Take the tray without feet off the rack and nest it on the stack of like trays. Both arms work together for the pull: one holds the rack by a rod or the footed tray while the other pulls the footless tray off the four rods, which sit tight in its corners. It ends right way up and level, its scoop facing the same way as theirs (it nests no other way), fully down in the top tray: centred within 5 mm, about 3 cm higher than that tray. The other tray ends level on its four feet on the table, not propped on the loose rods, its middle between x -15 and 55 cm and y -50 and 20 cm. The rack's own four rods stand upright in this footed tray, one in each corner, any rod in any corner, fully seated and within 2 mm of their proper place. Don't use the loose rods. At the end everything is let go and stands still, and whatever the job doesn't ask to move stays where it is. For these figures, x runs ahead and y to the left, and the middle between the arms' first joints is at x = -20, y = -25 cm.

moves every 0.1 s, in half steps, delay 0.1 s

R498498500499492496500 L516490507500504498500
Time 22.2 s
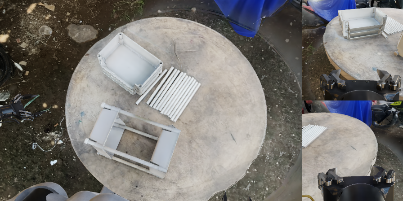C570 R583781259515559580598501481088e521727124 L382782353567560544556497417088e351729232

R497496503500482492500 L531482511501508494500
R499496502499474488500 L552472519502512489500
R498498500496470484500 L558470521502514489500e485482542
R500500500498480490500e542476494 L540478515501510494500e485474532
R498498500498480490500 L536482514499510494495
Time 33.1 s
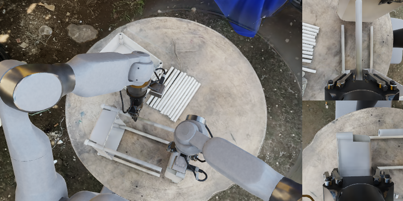C570 R529762292505600501406504534070e588647239 L485758325493596473466472410013e433628306

R532446542510490483490 L492472467
R534444541510490481490 L494472466
R521464528507494488490 L499480478
R514466536511488485490 L495478468
R519460545516478480490e473468498 L487474454503500497490e480466451
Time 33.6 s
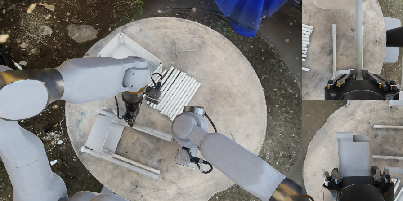C570 R536750301518598510405515527070e584640237 L481753318493596473466472410013e427623300

R512460553522474480490e476470495 L483470444509502494490e468456433
R508472543520474481490 L479472443510504491490
R498486535517470484490 L476470450512508483490
R492488537517468486490 L474466461517510476490
R489492531516468488490 L479464478516512472490e399484417
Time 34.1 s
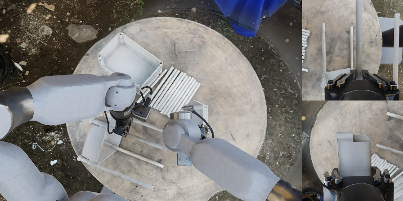C570 R539743313529590533404528507070e581637236 L476747306501598483461484409013e414616287

R488496529514468491490 L484464491511512469490e401500426
R486500528514466491490 L487466507509508469490
R487502525512466491490 L492468510509508467490
R485504522510466491490 L496470511508508465490
R487502524512466491490e513508485 L500472510506508466490
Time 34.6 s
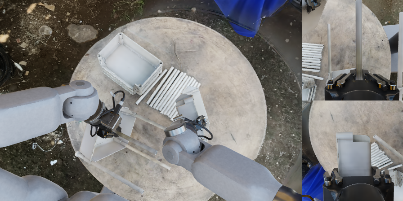C570 R537742321524581553409539483070e585640235 L472739307526596492451506413013e387620272

R488504521510466491490e510502481 L503476514504506466490
R492504520510466491490 L506480517504504466490
R493502522510466491490 L510486518504504464490e418578490
R492506520508466490490e502492481 L515490519502504463490e425580497
R494506520508466490490e490478484 L519494518500502463490
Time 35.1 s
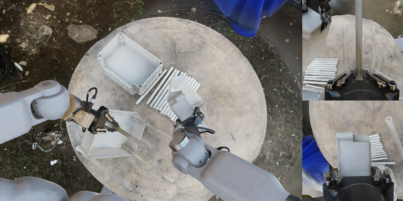C570 R534742328510573567423549459070e589644230 L473736311553585494450525417013e365636268

R497500521507466488490 L518498525498500466490
R497502521508466490490 L520502524498500464490
R498498525508466490490 L522504526496498464490
R501500522507468488490e491484490 L524510525492498465490
R502496524507468488490e487480495 L525514529492498465490
